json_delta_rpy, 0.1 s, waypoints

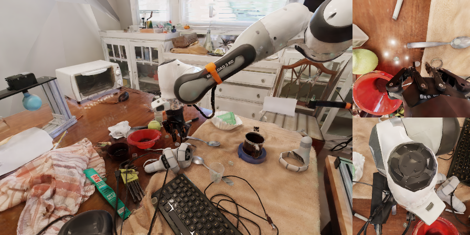R 692 16 25, -13 -1 -99, -99 -1 13, 34. Camera 381 537 512, 45 -73 -52, -85 -52 -1

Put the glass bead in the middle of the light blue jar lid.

{"arm": {"position": {"x": 4.2, "y": 3.7, "z": -14.0}, "rotation": {"roll": 0.3, "pitch": -0.2, "yaw": -0.4}, "grip": 0.40}}
